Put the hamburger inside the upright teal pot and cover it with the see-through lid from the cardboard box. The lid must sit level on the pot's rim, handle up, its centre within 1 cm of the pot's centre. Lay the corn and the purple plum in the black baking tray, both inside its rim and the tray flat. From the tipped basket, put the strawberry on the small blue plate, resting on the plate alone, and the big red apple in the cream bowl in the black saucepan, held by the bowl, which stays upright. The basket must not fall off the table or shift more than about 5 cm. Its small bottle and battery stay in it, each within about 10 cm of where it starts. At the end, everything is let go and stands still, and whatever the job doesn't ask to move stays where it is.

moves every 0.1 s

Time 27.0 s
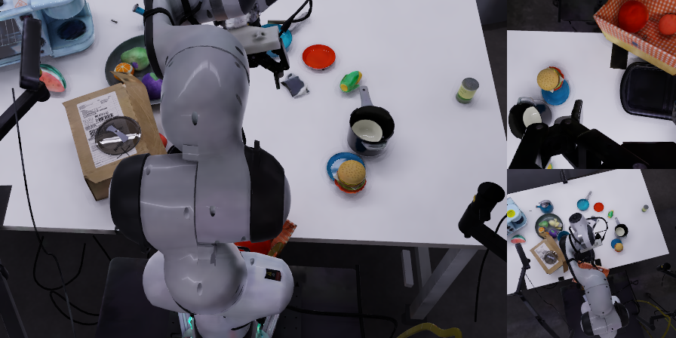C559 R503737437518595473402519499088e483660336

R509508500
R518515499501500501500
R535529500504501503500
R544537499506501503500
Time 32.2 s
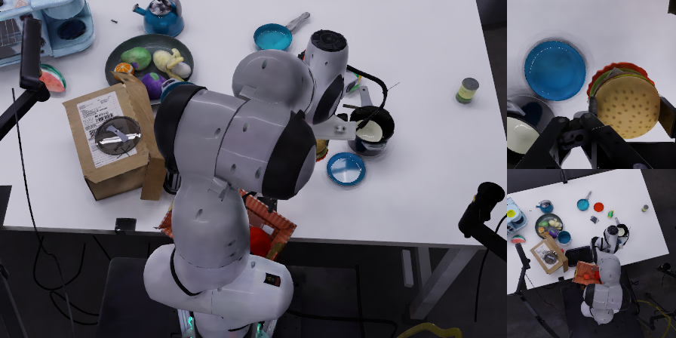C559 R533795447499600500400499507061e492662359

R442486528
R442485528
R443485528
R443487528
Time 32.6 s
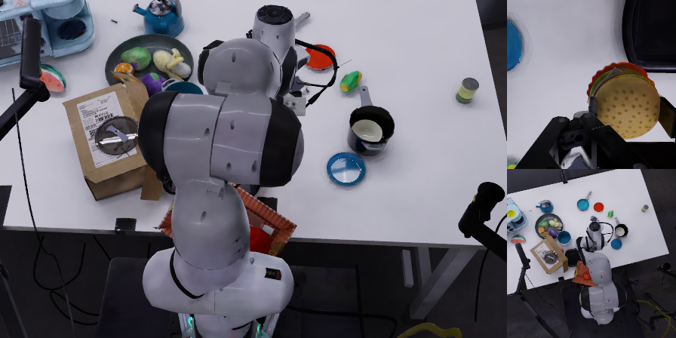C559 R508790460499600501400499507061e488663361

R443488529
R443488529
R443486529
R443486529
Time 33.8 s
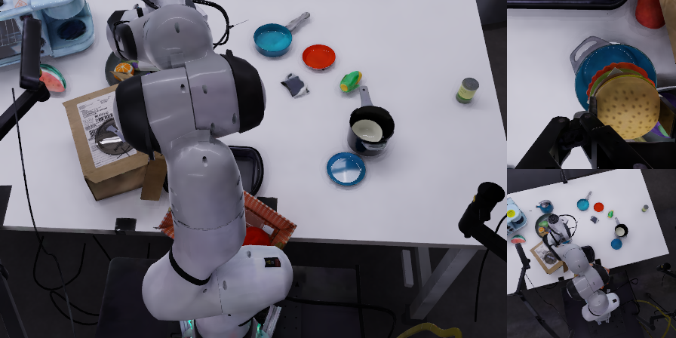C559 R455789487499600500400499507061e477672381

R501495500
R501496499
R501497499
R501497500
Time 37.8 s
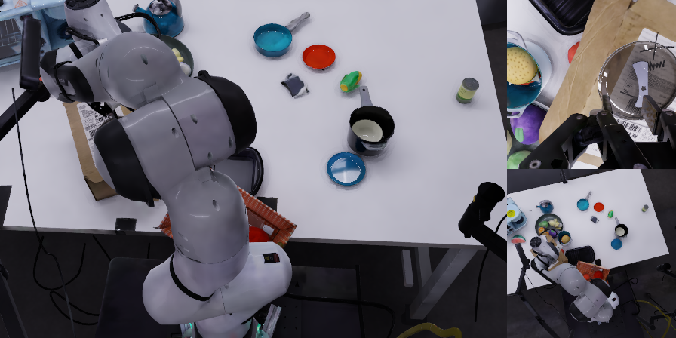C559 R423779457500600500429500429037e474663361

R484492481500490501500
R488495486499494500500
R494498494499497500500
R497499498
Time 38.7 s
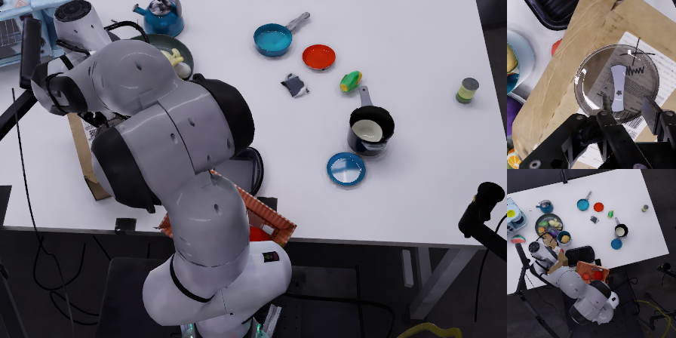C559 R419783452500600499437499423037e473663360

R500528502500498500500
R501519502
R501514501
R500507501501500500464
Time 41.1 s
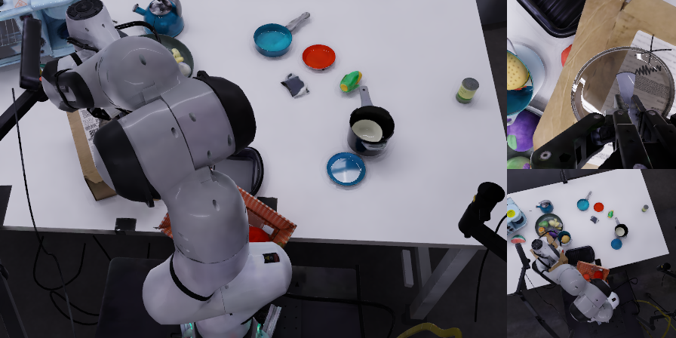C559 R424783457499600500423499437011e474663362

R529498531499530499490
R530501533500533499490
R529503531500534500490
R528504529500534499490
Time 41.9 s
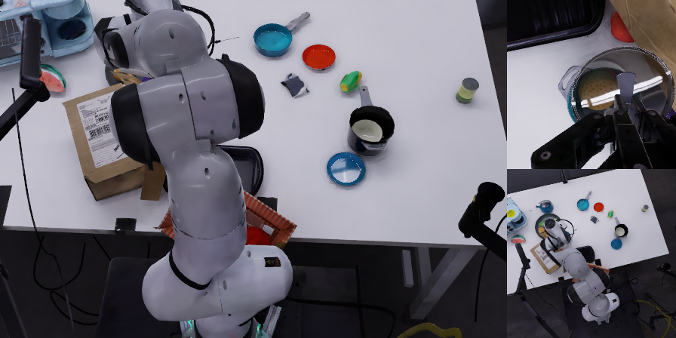C559 R450787481499600500406500533011e476669377

R522517525500524500490
R512517515500515500490
R507515509500509499490
R501508503500505500490
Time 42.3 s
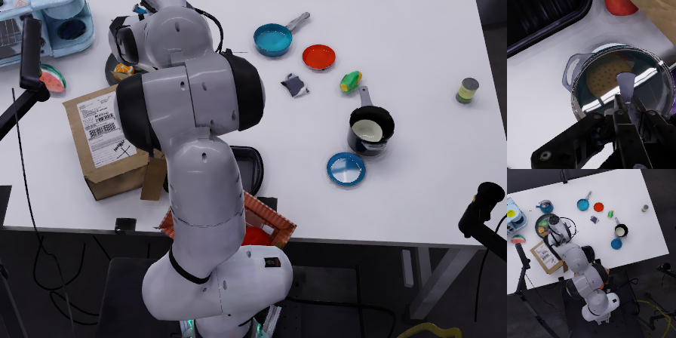C559 R455793487499600500415499552011e477673383

R501502501
hold
hold
hold
R500509500
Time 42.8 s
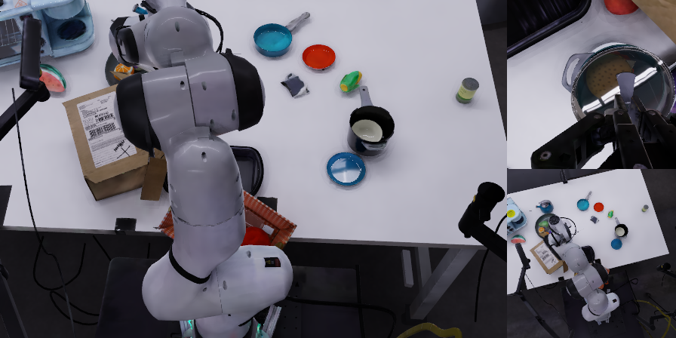C559 R455794487499600500415500553011e477673384

R500517502
R500521502
R500517502
R501507501500499499524
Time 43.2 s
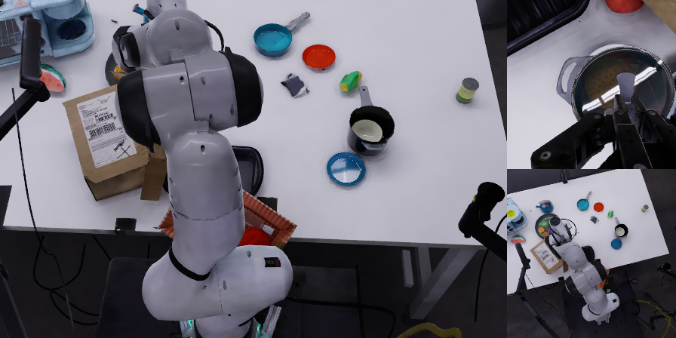C559 R455800487499600500415500553012e476675387

R501502501500499499524
R501502500500500500524
R501501501500500500514
R500501501500500500505
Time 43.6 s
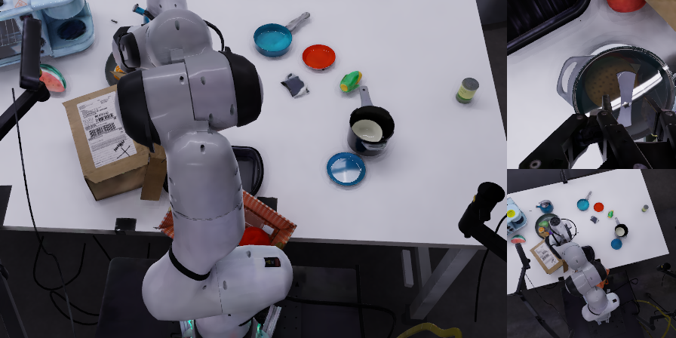C559 R455801487499600499415500552036e476675387

hold
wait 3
R500490500500502500500
R500480500500503500500
R494477506496510500540
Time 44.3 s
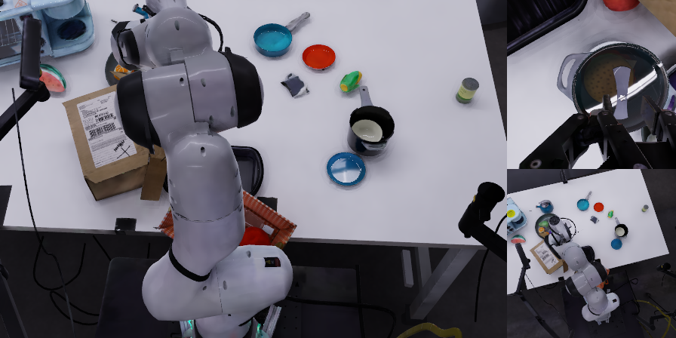C559 R455796488499600499417500556037e476676387

R488483513493517500540
R480496523490524500540
R478502527489529500540
R478504527487531500532
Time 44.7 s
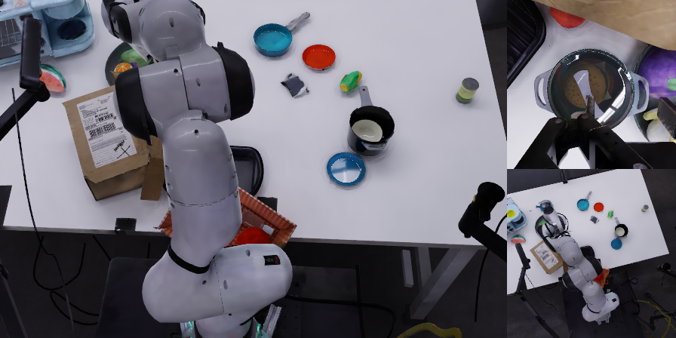C559 R447794496496599486445510583070e473685397

R478503527487532500523
R478506527488531500514
R476507528489529501505
R481505522492520501500
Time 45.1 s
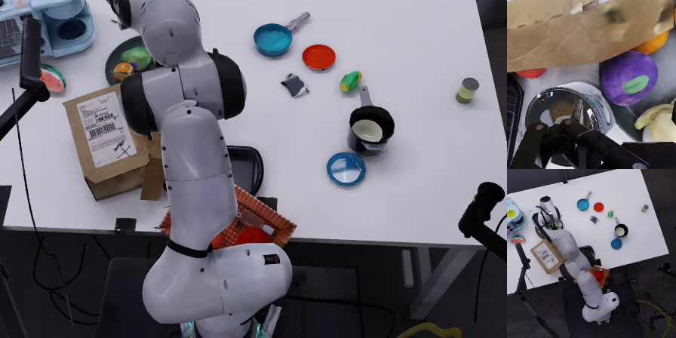C559 R438797507487595473485525596088e470704410

R487502517495512501500
R494499507497506500500
R497498502
hold
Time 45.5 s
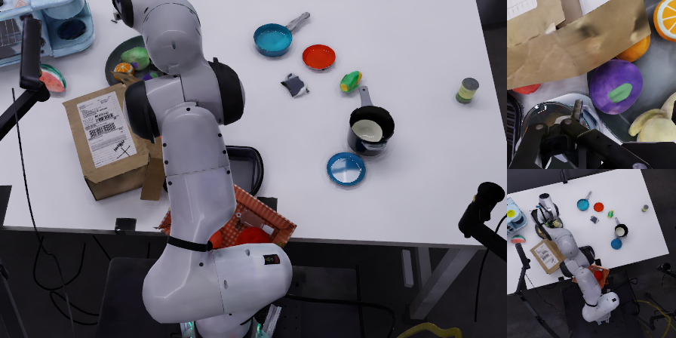C559 R436798510484594471492528596088e469714415

hold
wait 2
R498509497500498493500
R497518494500496487500
R494528492501496488500
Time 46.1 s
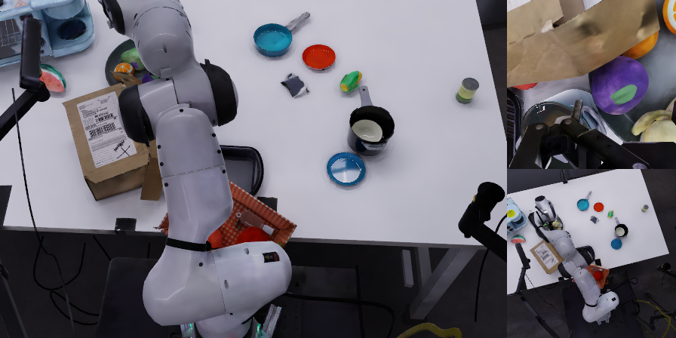C559 R435803508496595470492529595088e466716415

R497529492501499495500
R506524494
R504520494
R497516494
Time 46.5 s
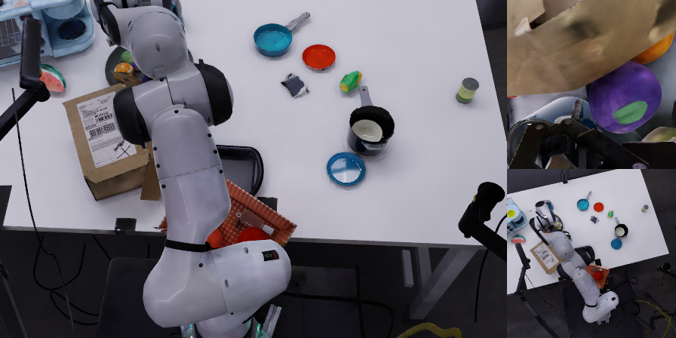C559 R435813505498596470493529595088e464715414

R497514495
R500506498500500500460
R500500500500500500460
R500499500500500500460
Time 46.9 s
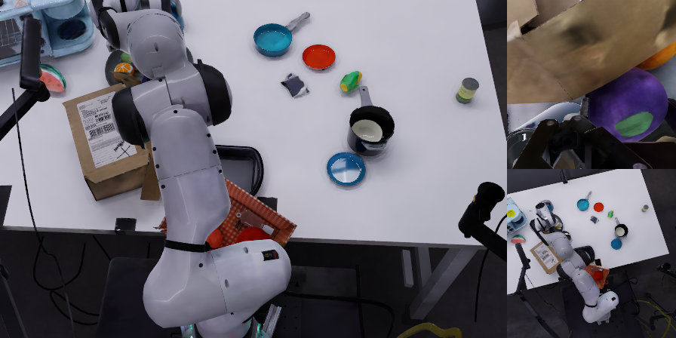C559 R435815505498596471493529595071e463715414

R500500500500500500460
R500501500500500500460
R500501500500500500460
R500501500500500500460
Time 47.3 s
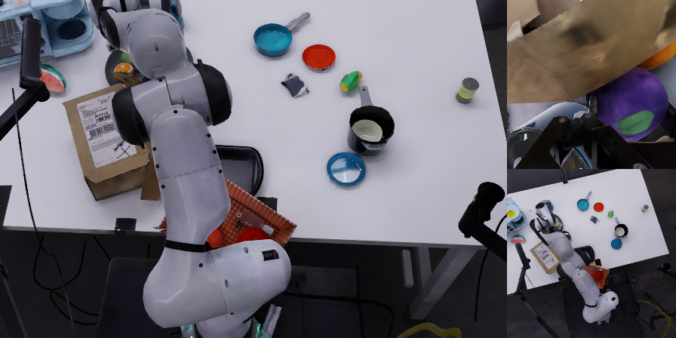C559 R435815505498596470493529595061e463715414

R500501500500500500460
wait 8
R501490505
R501480510
R502468514
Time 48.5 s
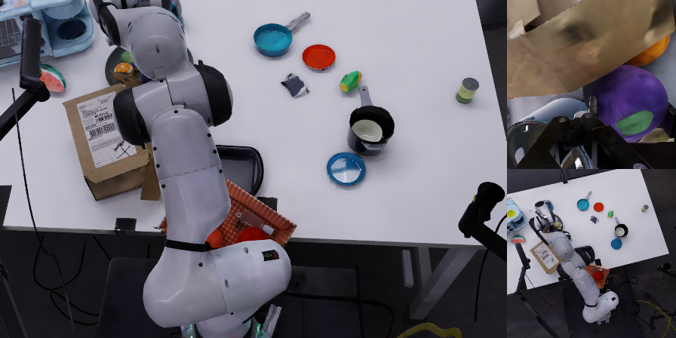C559 R435810507498596471493529595060e464717414

R503465515
R503460512501497500490
R502455508501494501490
R504456494501493501490
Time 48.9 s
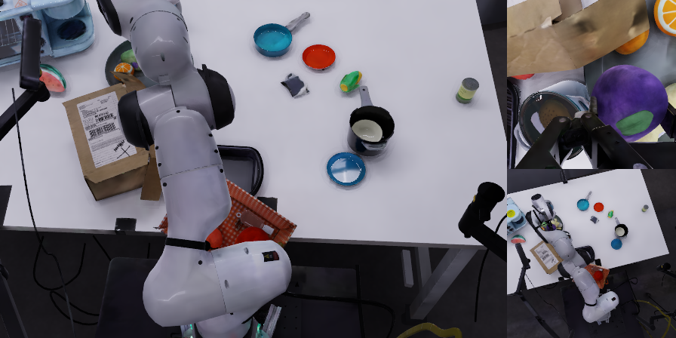C559 R436794512499596472487527595060e465718415

R509463484501494501490e505445481
R516479472502493501490
R515490472502494501490
R519494464503493501490
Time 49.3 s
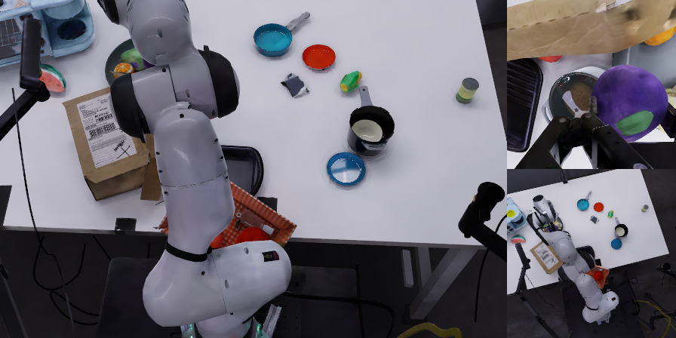C559 R441785502499597475478524594060e467696405

R514496475502494501490
R520494462503492502490
R526495452504488503490
R534499439505486503490
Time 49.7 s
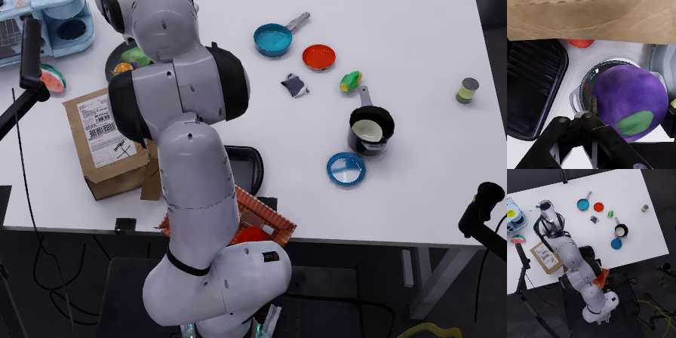C559 R450784486500598479464519591060e472679390

R533496438505487503490
R530499444504487503490
R529503446504487503490
R526511450504489502490
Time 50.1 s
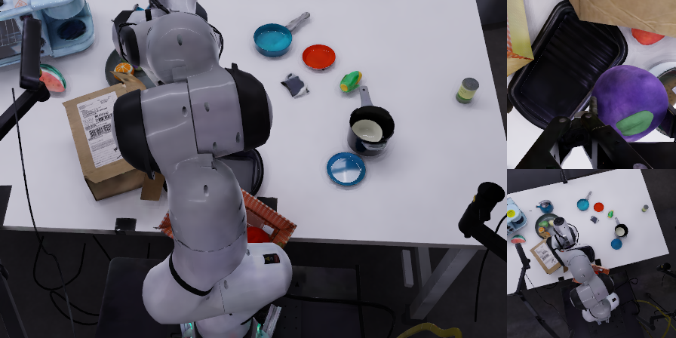C559 R463785462499599485447512584060e479665369

R523517455504491502490
R516530467503492502490
R513537474503493502490
R505542484502494501490
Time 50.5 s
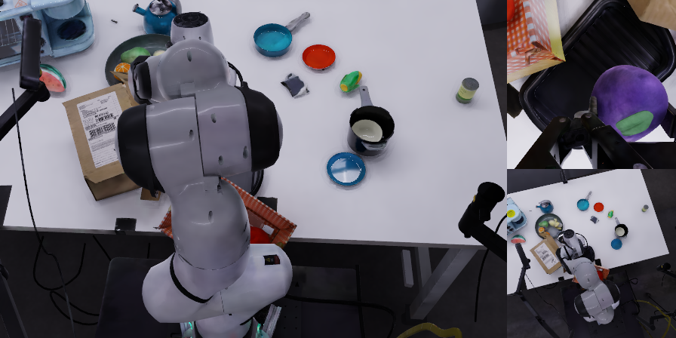C559 R469798449498599489437508578060e481663361

R501542491502496501490
R499536497
R499530498
R499518498
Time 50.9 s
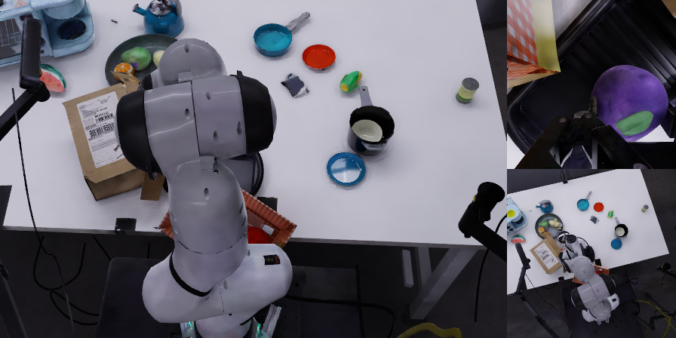C559 R470812447498599490436507576060e480665369

R498514499
R499506499500500500528
R499502500500500500528
R499498500500500500528
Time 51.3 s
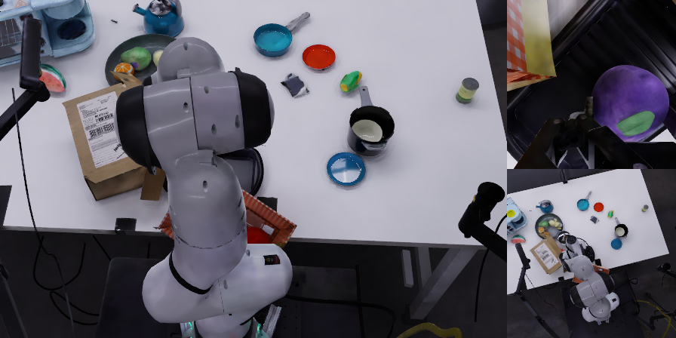C559 R469815446498599490436506576072e479666372

R499498500500500500521
R499498499500499500512
hold
hold
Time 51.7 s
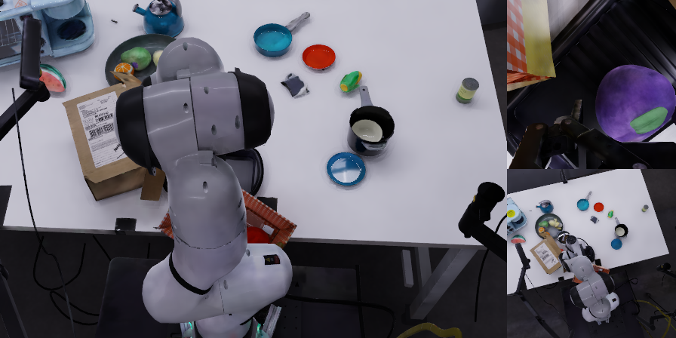C559 R469815446498599490435506576088e479666371

hold
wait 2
R500488501
R500476503
R501460504499500500500
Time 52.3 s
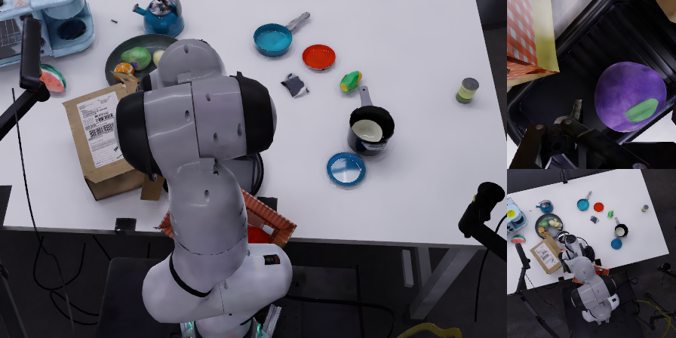C559 R469808447498599490435506576088e480664366

R502455503498499499500
R505456497497496498500
R507459491496494497500
R512464480496493497500
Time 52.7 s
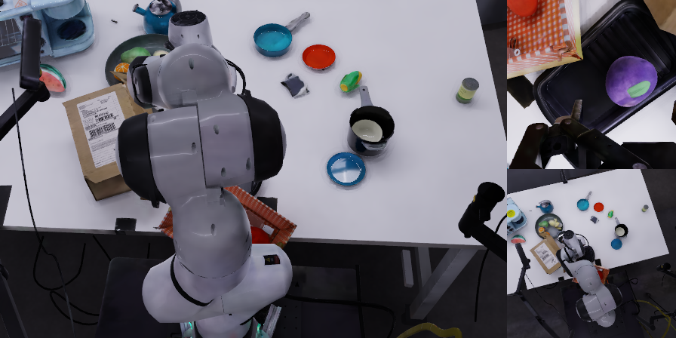C559 R471790445502599486430512571088e483661354

R515467473495493497500
R520474461495491496500
R522479456494490496500
R524485449494489495500
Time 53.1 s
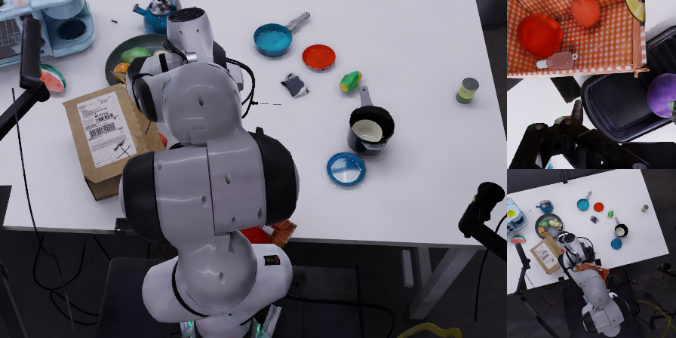C559 R480779428510597478422522559088e486660337

R526487446493488495500
R524493449494489496500
R522497454495490496500
R518507463495492497500
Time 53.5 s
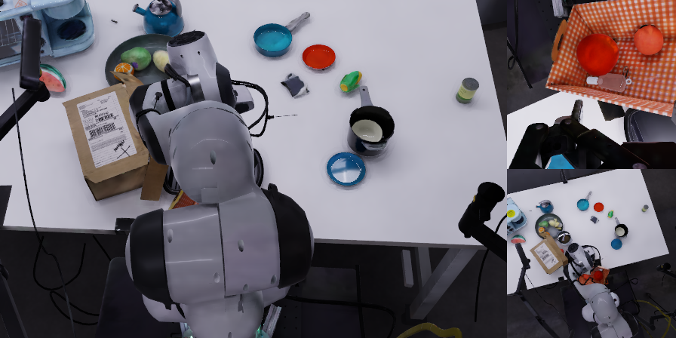C559 R489776407520594471416532544088e489662320

R515514467496493497500
R512526475496493497500
R511533480497493497500
R506540489497494498500
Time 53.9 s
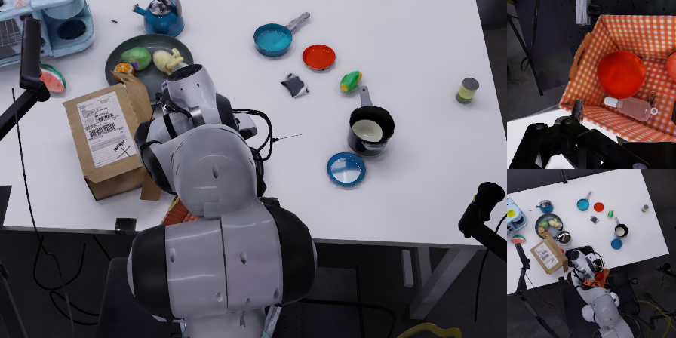C559 R494787396528591468413538533088e489663317

R503540496497494498500
R501531501498496499500
R500522502499498499500
R500508502
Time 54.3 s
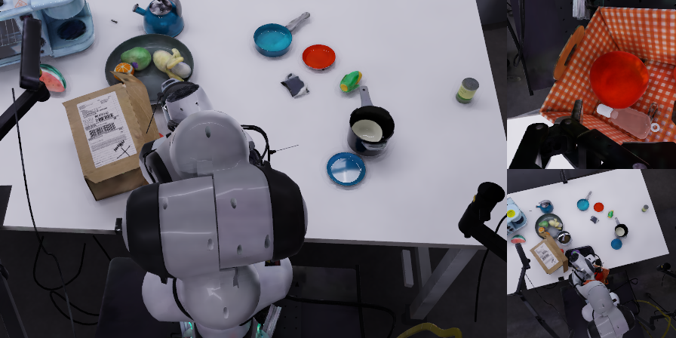C559 R494799395531589467413540527088e488660329

R500503501
hold
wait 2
R502510496
R504520490500499500500
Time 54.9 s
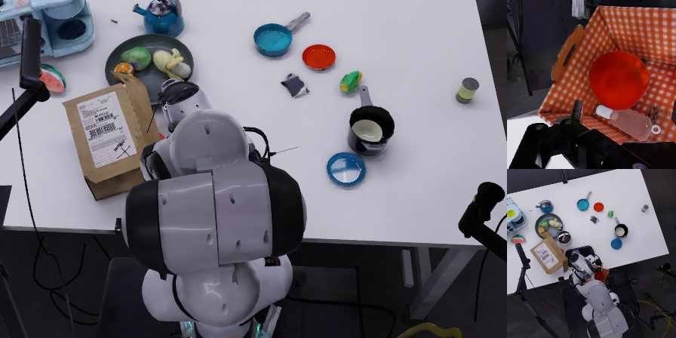C559 R495801394531589467413540527088e487660331

R507530487
R509531488500499500500
R510527491
R509524493
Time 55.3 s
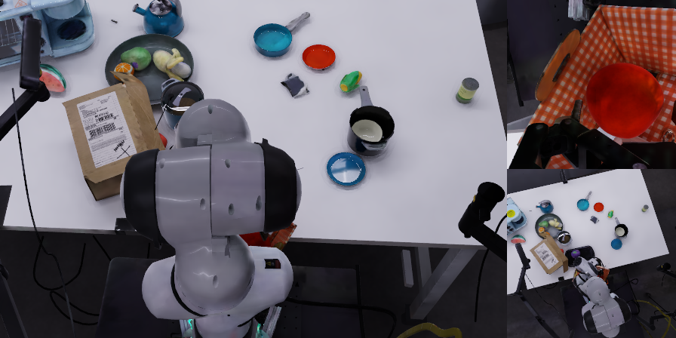C559 R498813389531589467412541525088e486660339

R506518495
R505514496
R502507498501500500460
R501502500500500500460
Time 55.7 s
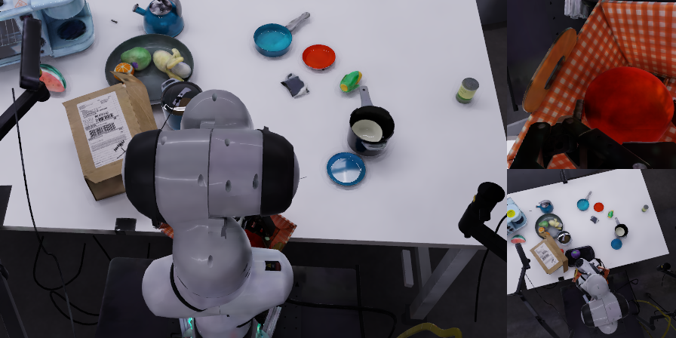C559 R500817388531589467412540526081e486660345

R500500500500500500460
R500500500500500500460
R500500500500500500460
R500500500500500500460
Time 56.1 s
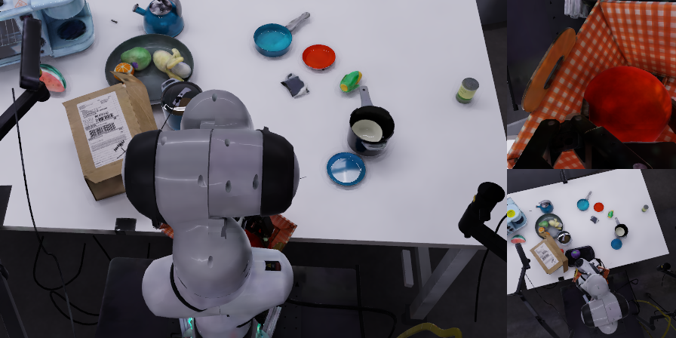C559 R500817388532589467412540526074e486660345

R500500500500500500460
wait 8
R497490503
R493479507
R490462510501499501490
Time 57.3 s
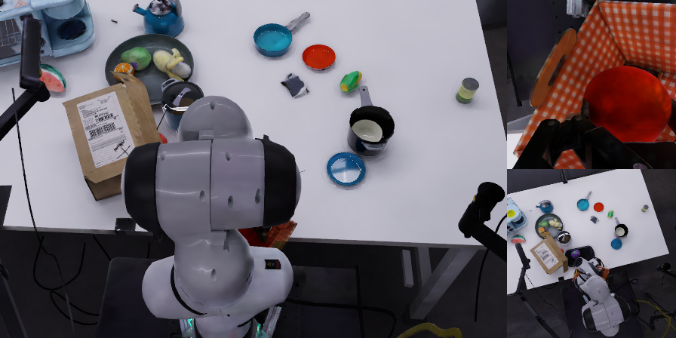C559 R498811390532589468412540526074e487660337

R490453508501499502490
R494443503502499504490
R497438500502499504490
R506444505503499504490
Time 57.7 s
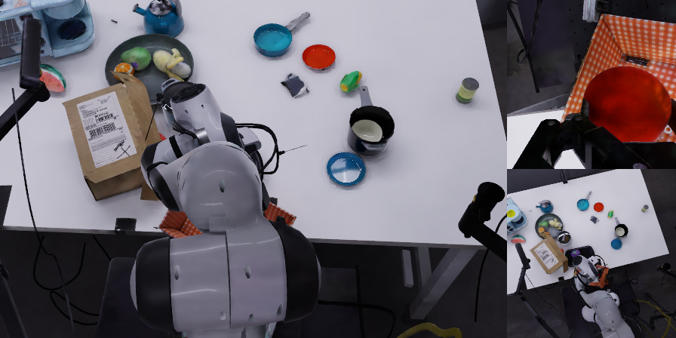C559 R497788393528592472410535526074e491665311

R513453512502499504490
R526470526502499505490
R536478535503499504490
R544493542504498505490
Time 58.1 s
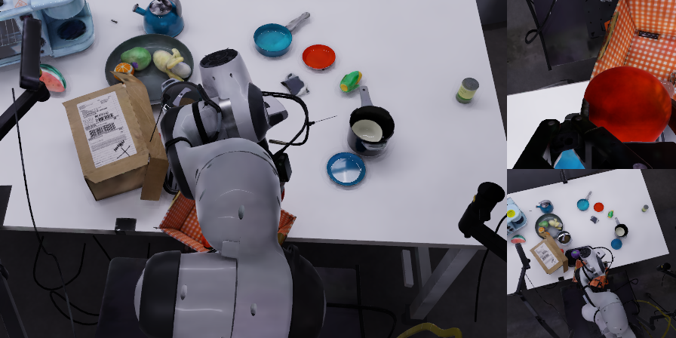C559 R509775404522595478408528526074e492666308

R546501545504498505490
R548506547504498505490
R546505547504498505490
R545504547505498506490
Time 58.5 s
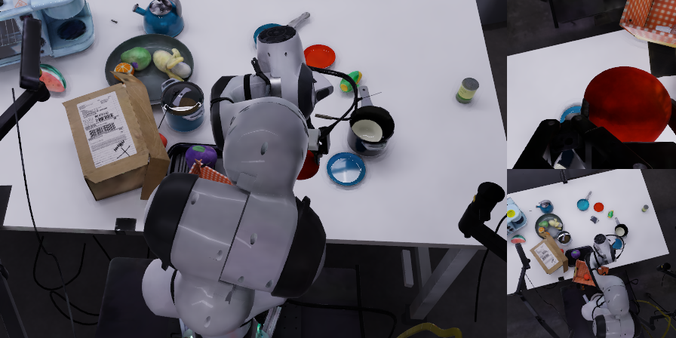C559 R529777422516598485405519525074e493661327

R545505547505498506490
R545505547504498506490
R544506548504498506490
R544505549504498506490
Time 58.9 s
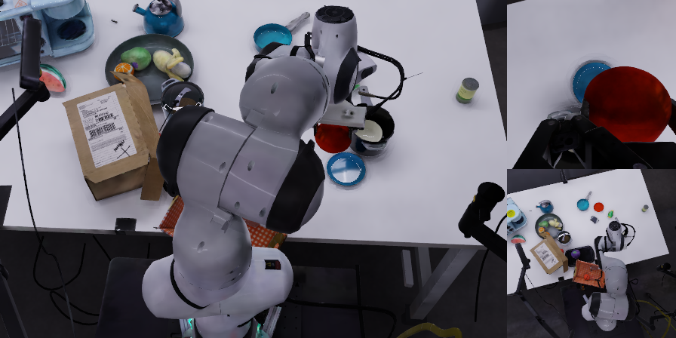C559 R549780441508599492403510524074e495662350

R545505548505498505490
R544507548504498505490
R544509547504498505490
R537514539503499505490
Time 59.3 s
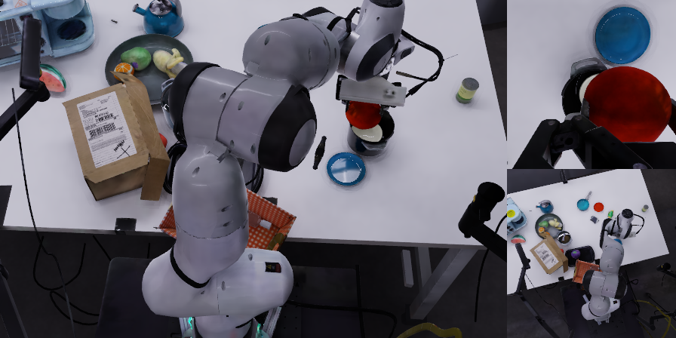C559 R568783459503600498402503522074e495669375

R528516533502499504490
R515517520501499502490
R507516511501499502490
R500509503
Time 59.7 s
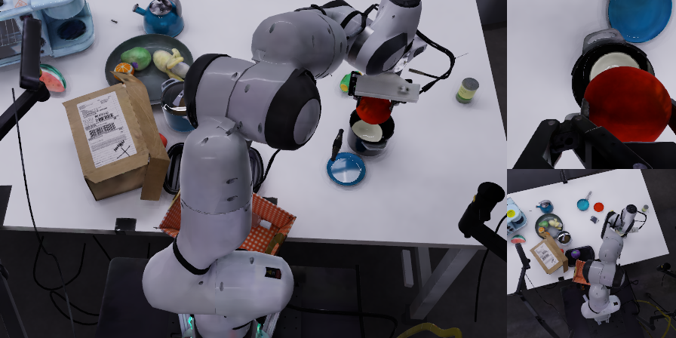C559 R574790466500600499402500521074e498676386

R500502502
R499499502
R498500502
hold
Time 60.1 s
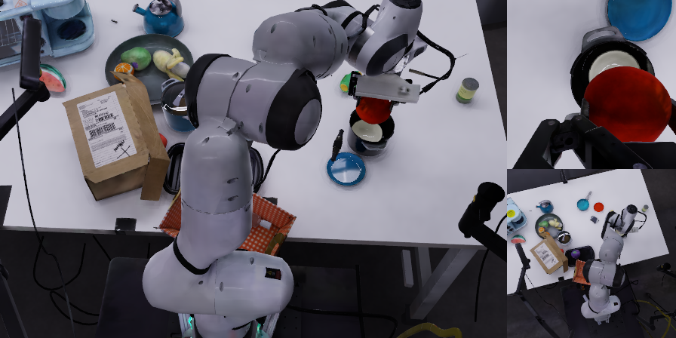C559 R574790466500600499402500521074e499676386

hold
hold
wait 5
R500511499
R500522498
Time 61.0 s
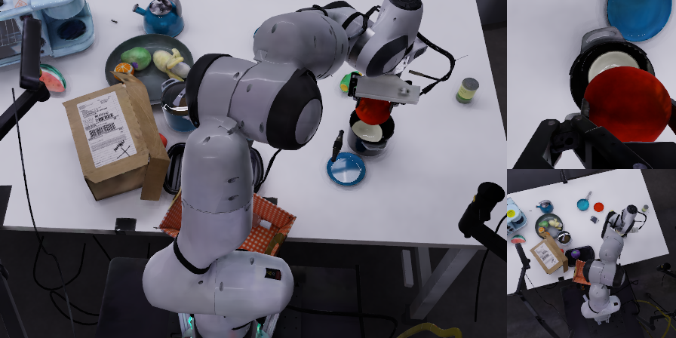C559 R574792466499600499402499521074e499677387

R501531499
R501530500
R500521501
R500515500
